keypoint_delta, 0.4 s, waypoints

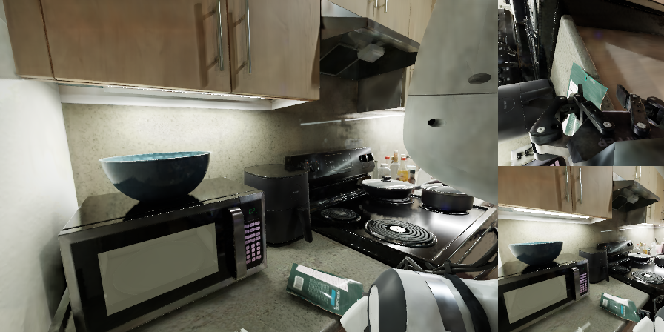R 255 428 411, 24 46 85, -12 89 -45, 59. Camera 446, -1 14 99, 100 4 0

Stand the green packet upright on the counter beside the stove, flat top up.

R495505520495501500497494506
